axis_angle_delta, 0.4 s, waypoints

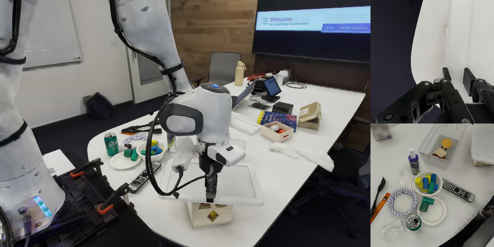R 384 -305 157, 0 -1 -100, 80 60 -1, 23. Camera 0 -570 635, 65 62 -44, 69 -73 -1

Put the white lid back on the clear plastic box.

position: -0.3 0.0 2.9; rotation: 0.78 -0.63 -0.03 0.4; gripper: 0.0
